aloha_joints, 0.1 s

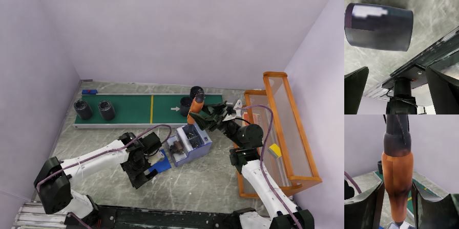R joints 16 69 47 45 -40 15, 329 -95 370, 51 81 30, 85 -53 -2, 38. L joints -48 88 67 -70 -1 2, 149 142 106, -3 0 -100, -76 -65 3, 89. Camera -101 -22 985, 54 2 -84, 6 -100 2
[-0.833, 1.537, 1.168, -1.229, -0.010, 0.028, 1.00, 0.278, 1.202, 0.813, 0.786, -0.700, 0.268, 0.43]

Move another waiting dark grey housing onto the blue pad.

[-0.905, 1.531, 1.164, -1.216, -0.035, 0.674, 1.00, 0.278, 1.202, 0.813, 0.786, -0.700, 0.268, 0.23]
